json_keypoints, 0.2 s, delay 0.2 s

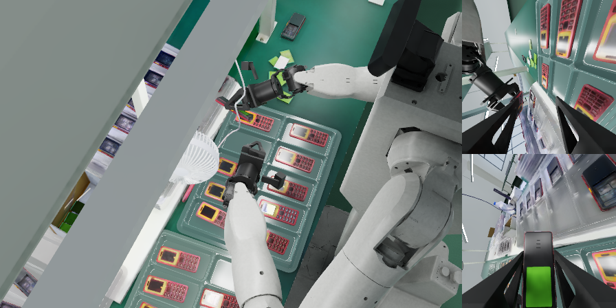R 523 -111 162, 75 47 -47, -6 -65 -76, 49. L 400 -12 127, 13 -89 -43, 0 44 -90, 63. Camera 136 723 1604, 20 -42 -89, -91 -42 0
{"right": {"points": [433.3, -167.1, 218.3, 525.5, -88.5, 188.2, 521.0, -133.6, 136.0]}, "left": {"points": [384.4, 94.9, 178.5, 399.7, 6.0, 89.2, 399.5, -30.3, 163.9]}}

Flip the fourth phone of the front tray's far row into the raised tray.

{"right": {"points": [481.3, -156.8, 231.8, 572.0, -95.1, 177.3, 569.2, -135.7, 149.1]}, "left": {"points": [381.1, 85.1, 198.5, 401.5, 28.3, 86.6, 401.2, -29.6, 147.5]}}
